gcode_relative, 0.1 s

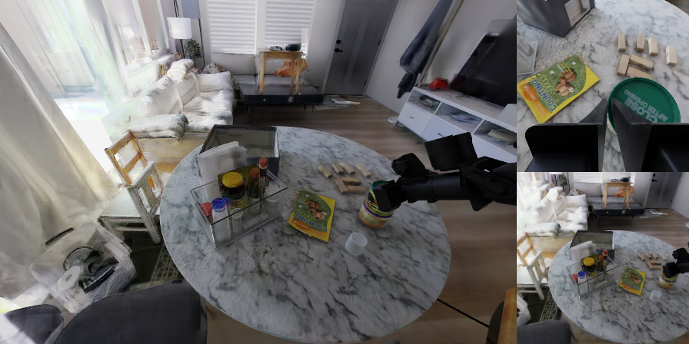R 514 -135 148, 68 -18 -71, -26 -97 0, 4. Camera 430 393 517, 60 -51 -62, -63 -78 3

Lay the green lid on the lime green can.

G91 G1 X-0.2 Y-0.5 Z-2.0 A0.0 B0.0 C0.0 S0.0
